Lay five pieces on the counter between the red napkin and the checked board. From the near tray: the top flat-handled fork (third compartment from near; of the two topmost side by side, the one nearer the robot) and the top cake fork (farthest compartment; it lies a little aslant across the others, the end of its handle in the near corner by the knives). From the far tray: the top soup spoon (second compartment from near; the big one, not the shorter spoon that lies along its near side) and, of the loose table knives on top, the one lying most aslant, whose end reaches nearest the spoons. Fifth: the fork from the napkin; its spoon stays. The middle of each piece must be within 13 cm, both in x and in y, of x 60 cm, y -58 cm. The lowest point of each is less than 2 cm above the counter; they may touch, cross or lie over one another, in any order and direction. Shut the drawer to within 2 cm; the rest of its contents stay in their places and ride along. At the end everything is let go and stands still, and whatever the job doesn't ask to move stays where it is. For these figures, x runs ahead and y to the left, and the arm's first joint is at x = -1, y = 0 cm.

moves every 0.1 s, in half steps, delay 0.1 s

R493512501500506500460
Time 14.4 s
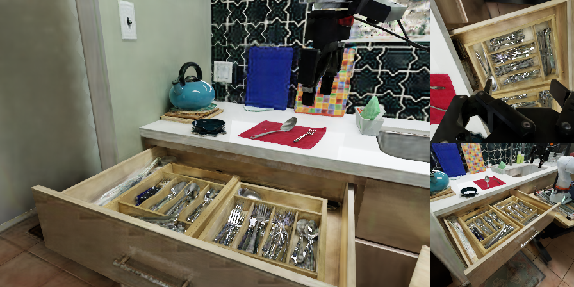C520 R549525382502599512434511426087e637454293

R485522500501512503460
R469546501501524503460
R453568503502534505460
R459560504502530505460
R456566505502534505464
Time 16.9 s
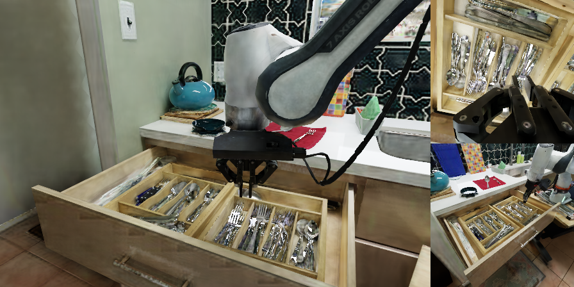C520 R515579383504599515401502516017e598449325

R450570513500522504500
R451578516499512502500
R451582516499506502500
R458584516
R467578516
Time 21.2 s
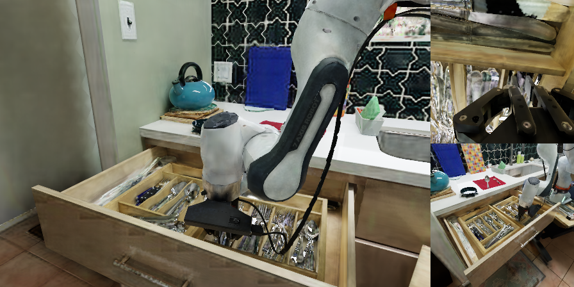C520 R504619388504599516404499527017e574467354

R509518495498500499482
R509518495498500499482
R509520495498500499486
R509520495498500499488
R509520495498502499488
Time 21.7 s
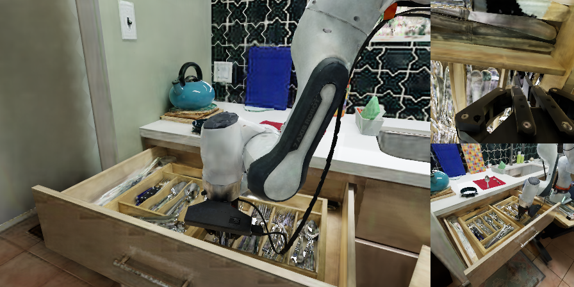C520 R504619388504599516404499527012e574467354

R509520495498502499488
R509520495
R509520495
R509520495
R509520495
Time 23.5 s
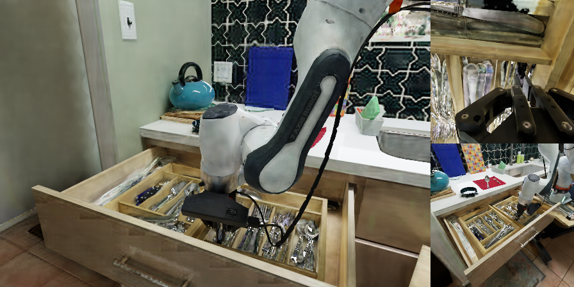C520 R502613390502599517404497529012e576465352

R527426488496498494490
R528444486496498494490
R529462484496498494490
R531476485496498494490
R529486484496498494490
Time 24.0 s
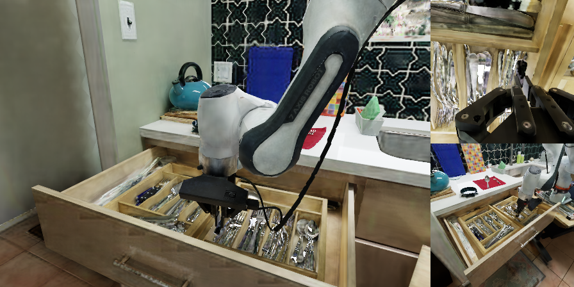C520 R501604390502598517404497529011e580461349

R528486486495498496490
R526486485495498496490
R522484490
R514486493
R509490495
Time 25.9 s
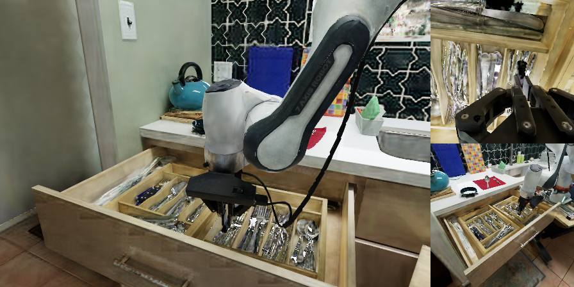C520 R505602388504599515404500528011e583459346

R497502501
hold
hold
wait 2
R506486507501496498490
R510474513501494498490
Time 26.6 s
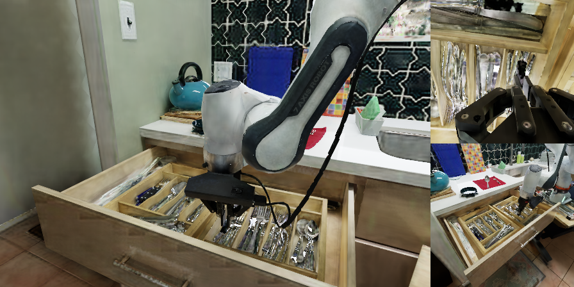C520 R505603388504599515404500528011e583459347

R523444528502488496490
R537414539501482492490
R551380551502476490490
R561356556505472489490
R567344556506470487490
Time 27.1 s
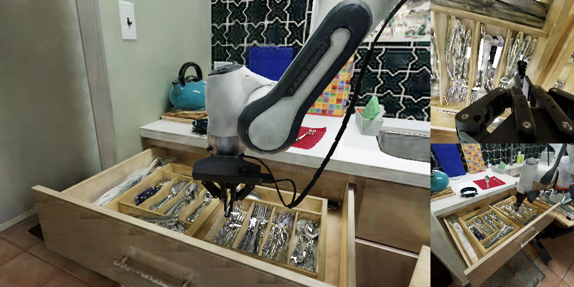C520 R508593396505599514402502518011e587456343

R572342554506468487490
R578352557504468486490
R583362564504468486490
R590380578504468486490
R597396587501468487490
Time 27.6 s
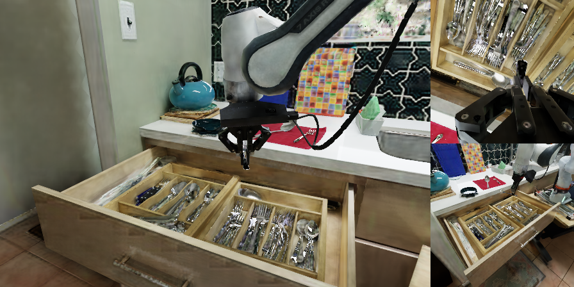C520 R519567409508598518400509498011e598450331

R591424585500472489490
R584446577500476491490
R575462568500478491490
R556474547500484491490
R556480547500484491490
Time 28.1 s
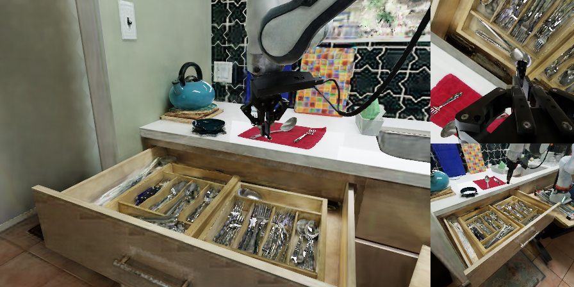C520 R534555425510597521403514481011e603448328

R557484554501484492490
R565488564501482492490
R557490558501484492490
R557494565504484491490
R556498571504482491490
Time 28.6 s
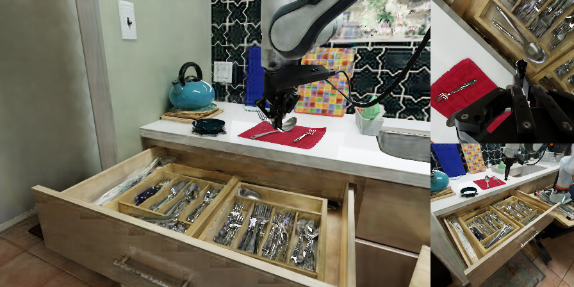C520 R544552434511597521406517471011e604448330

R561500580504480491490
R550500570505484494490
R552502576506484492490
R553500578506482492490
R558500585506478492490
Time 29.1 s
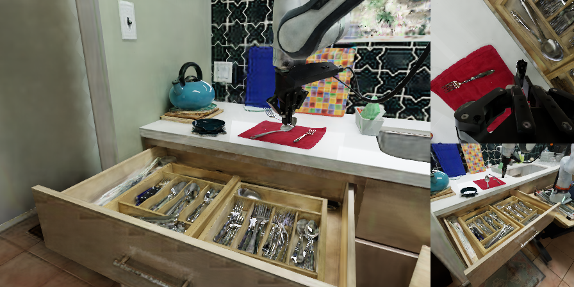C520 R554552445512597522410520462011e604449334

R551500573506482492490
R553500576506482492490
R555500577506482492490
R559500583507480490490
R551500573506484492490
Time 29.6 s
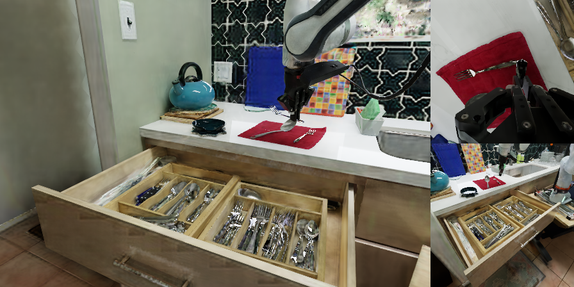C520 R564552457512596524415523453012e605450339

R552500576504482491490
R553500578504480491490
R560500586504480491490
R550500575506484492490
R552502576506484492490
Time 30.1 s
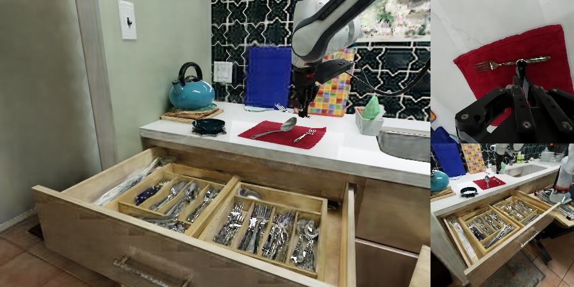C520 R574552469513596525421526444012e605452345

R553502578506482492490
R558500585506480492490
R550500575506482492490
R552500576503482493490
R553502578503482493490
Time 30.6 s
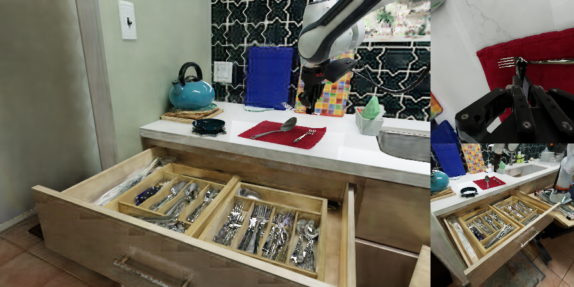C520 R584552480514595528429529436012e606455352

R556500584503480493490
R546502573504484495490
R547502576504484495490
R548504578504482495490
R552502585504482495490
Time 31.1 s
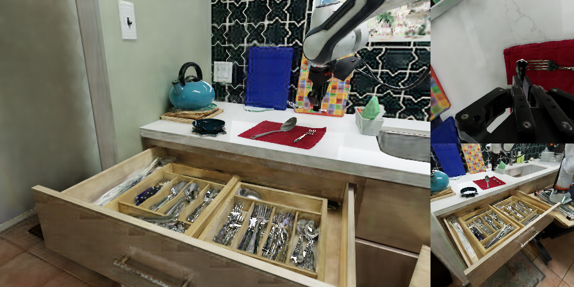C520 R594552492515594530437533429012e607458359

R544502574503484497490
R546502578503484497490
R549502581502482495490
R553502587502482495490
R544504572502486496490
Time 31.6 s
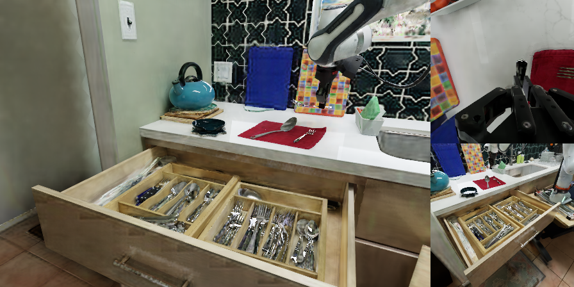C520 R604552504515593532447535423012e609463367

R546510573502488496490
R547514576501490498490
R553516583501492498490
R543514570500494500490
R541530569
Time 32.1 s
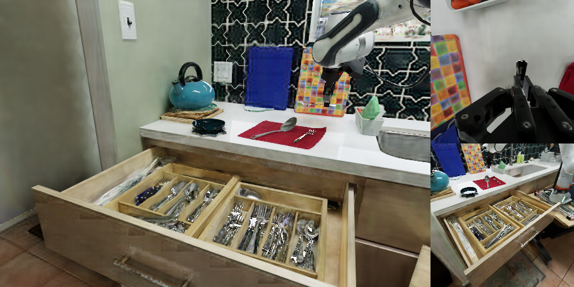C520 R613553516515593535453537420012e611471376

R538544567
R535552568
R527546558
R521548551
R514544541
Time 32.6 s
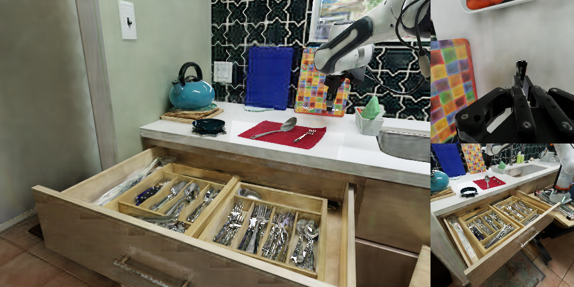C520 R621561526515593535454537419012e614481385

R510540535
R509534528
R507524523
R505520518
R504518515
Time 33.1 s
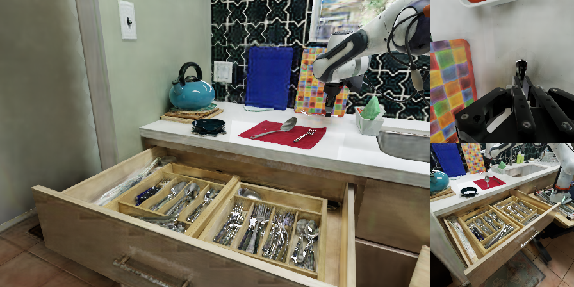C520 R622567530515593535454538419012e615488389

R503518512
R504516511
R504516511
R504516511
R505516509
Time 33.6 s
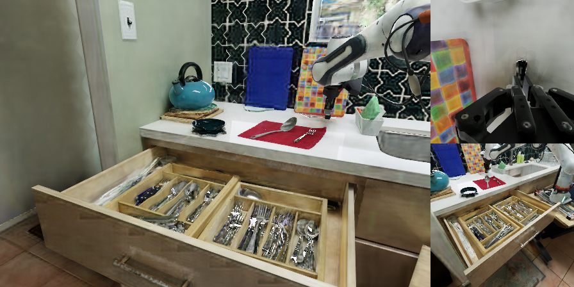C520 R623570532515593535454538419012e615491391

R503512508500500500514
R504508506500500500508
R504504506500500500508
R502502505
R503502503
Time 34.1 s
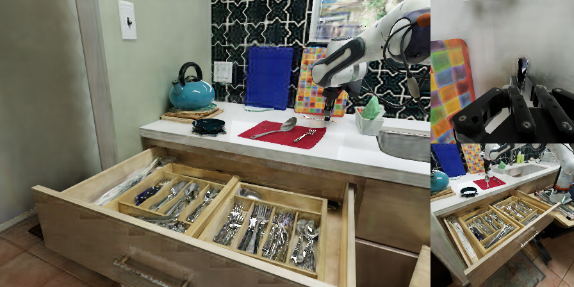C520 R623572533515593535454537419019e615492392

R504504502
R504504502
hold
hold
hold
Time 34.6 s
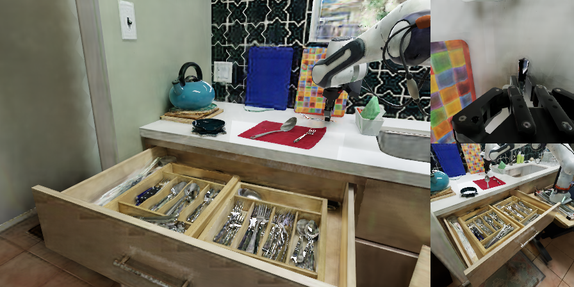C520 R624572533515593535454538419019e615493392

hold
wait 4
R498488495
R496476489
R494460484
R492446474
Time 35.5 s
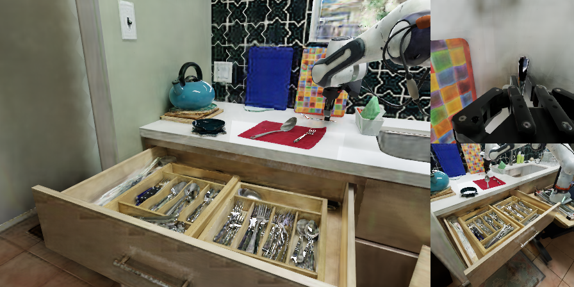C520 R623571533514593535454538419019e615493392

R482422457
R470404439
R454414422496500498510
R440428408496502498510
R434446403496502498507
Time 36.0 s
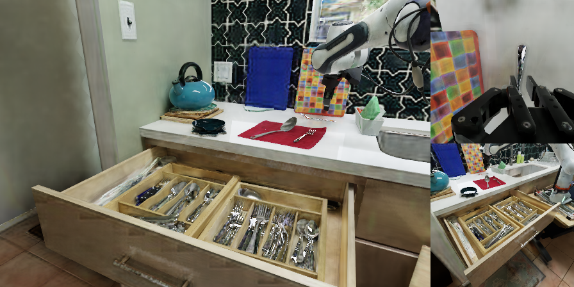C520 R618558530513592536455538419026e614485387

R451470414496504498500
R452486415495504498500
R451496414495504498500
R443498413495504498500
R455498425495504498500
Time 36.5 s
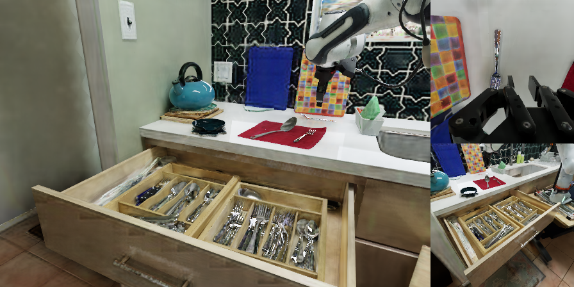C520 R606553520512593533457535417030e610475380

R450494425495502498500
R449494423495502498500
R442494415495502498500
R456494426495504498500
R453492424495504498500
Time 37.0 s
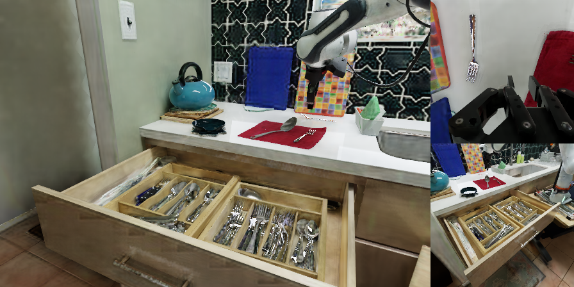C520 R592553509510595530459531414030e606469374

R452492422495504498500
R445494418495502498500
R459494429
R458494428497502497500
R455494425495504496500
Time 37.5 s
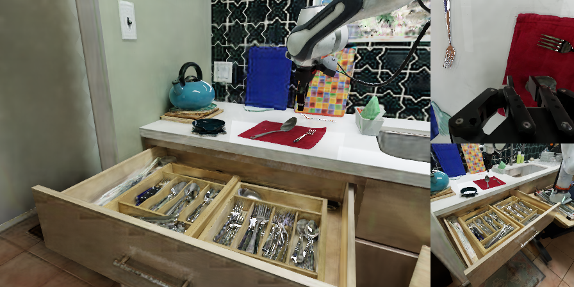C520 R581553501509596526461528412030e604466370

R446494419495504498500
R459492431497504497500
R459492431497502497500
R458492428495502496500
R449494423495502498500
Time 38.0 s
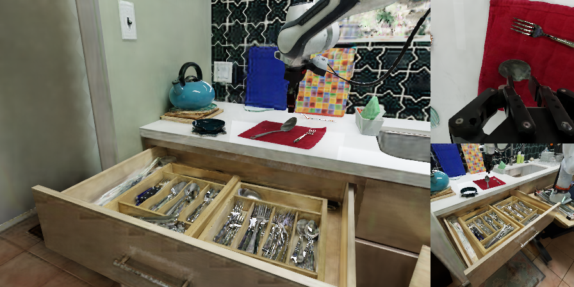C520 R569553492509597523463524410030e601463366

R461494435
R458494433496504498500
R457494430496504498500
R448494424496504498500
R461494436
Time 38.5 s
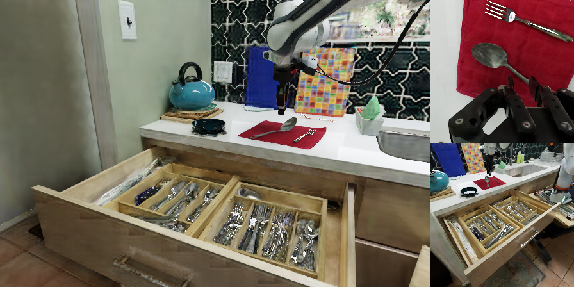C520 R557553482508598519465521408030e599461362

R458494433496504498500
R456494432496504498500
R448496426494504499500
R460496438
R456496437496504500500
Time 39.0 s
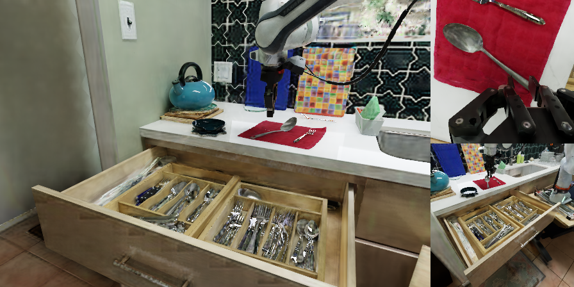C520 R544553472508599515468517407030e596460359

R453498433496504500500
R445500427496504500500
R458500437496504500500
R454502436495504502493
R455504434495504502493
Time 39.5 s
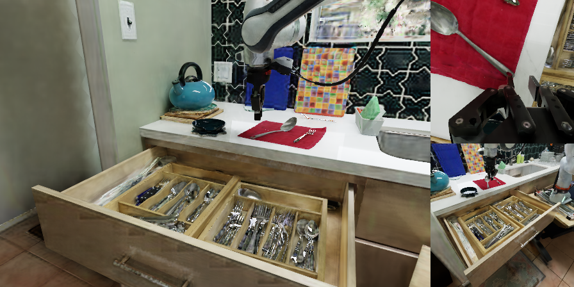C520 R533554463508599512471514405029e594460358

R446508430495506502495
R459506440495506502500
R455510438495506502500
R451516439493504501500
R443520435493504501500
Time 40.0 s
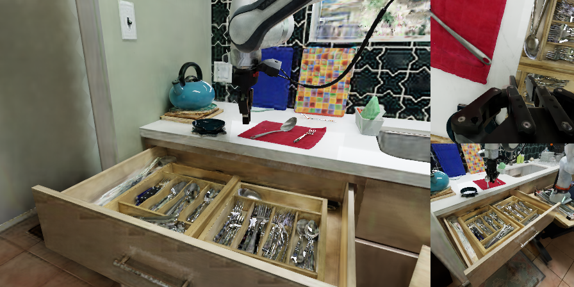C520 R523555454507599509473511404022e591460357

R454520446495506502500
R451524448495506502500
R447528448493506501500
R440532443493504501500
R451526454493504501500
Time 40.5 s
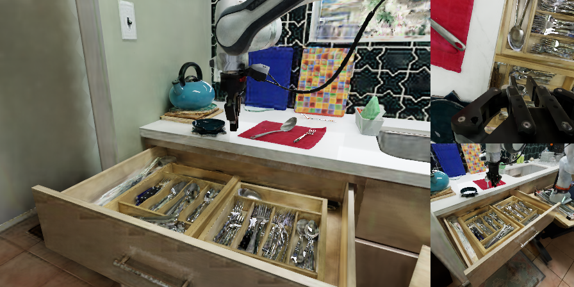C520 R512558444507600506475507403022e588461356

R446528454493504501500
R443530455493506501500
R434534451493506501500
R447528461493506501500
R444532458493506501500
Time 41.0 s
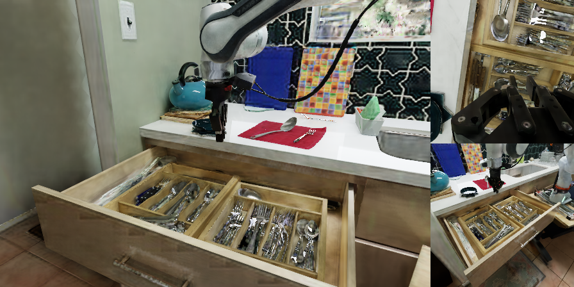C520 R501564435506600502477503403022e584463357

R443536457493504501500
R436540452493504501500
R447534461494506499500
R444536459493506501500
R442538459493504501500
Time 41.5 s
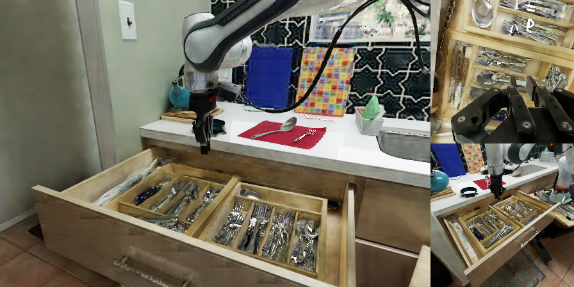C520 R491570426506600498480499402022e579467359

R435542454493504501500
R446534463494506499500
R444536459494506499500
R440538458494504499500
R435542454493504501500
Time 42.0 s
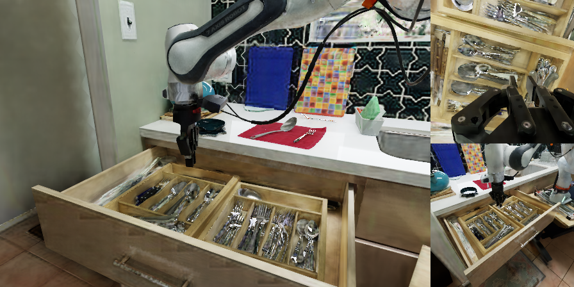C520 R480576418505600494482495402022e573472360

R446534463494506499500
R447542461496506500500
R447548461496506498500
R443558457496506498500
R452548465498508499500
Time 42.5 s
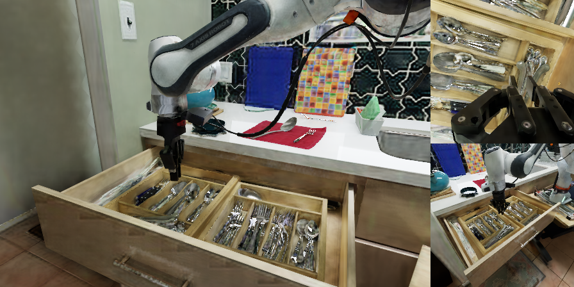C520 R470583410505599490484491402022e567478362

R461554474500508500500
R471556482502508501500
R476556489504508502500
R479552493504508500500
R484546497504506500500
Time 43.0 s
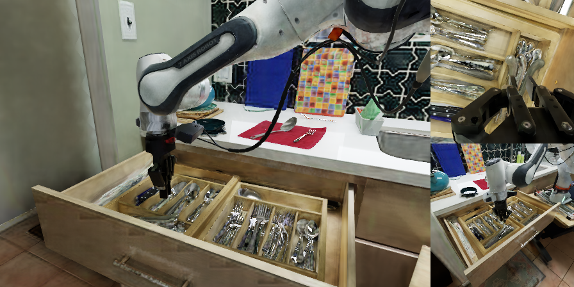C520 R465593404505599488484489402022e563484362

R488538503506506501500
R490532507508506501500
R494530508508506501500
R496522509509506500500
R499522508509506500500
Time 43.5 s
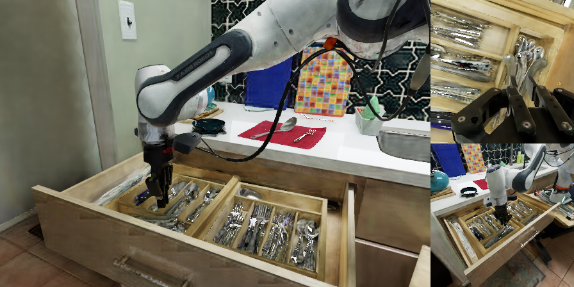C520 R463598403505599486483487402022e561487363

R499522508509506500500
R499526508509506500500
R501524507510506498500
R501520507510506498500
R502516510510506498500
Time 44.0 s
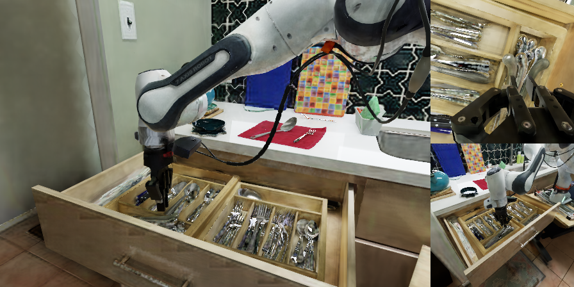C520 R463601402505599486483487402022e560488364

R501512512510506498500
R501510512509506500500
R500508509507504499500
R503506503
R504504500
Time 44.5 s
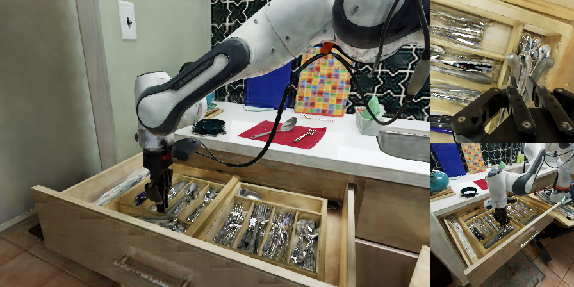C520 R463602403505599489481490402022e560489363

R504502500
R504500500
R504498500
R503496499
R503496499
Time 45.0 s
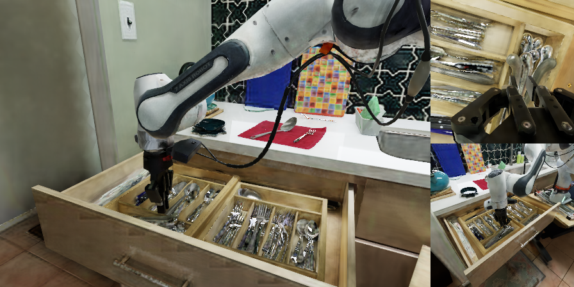C520 R463603404505599490481491402022e559489363

R503496499
R503496499
R503496499
R503496499
R503496499
R503496499
R503496499
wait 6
R501510498
R503520497
R501528498
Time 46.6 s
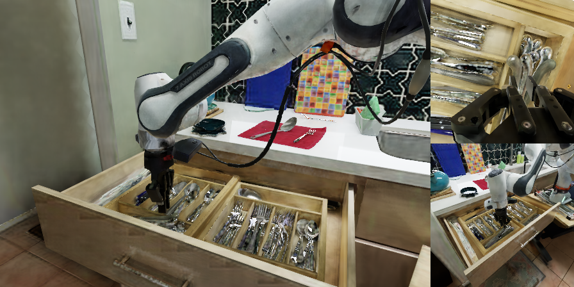C520 R464603404505599490480491402022e559488363

R500532500
R497534503
R494538504
R491540505
R490540507
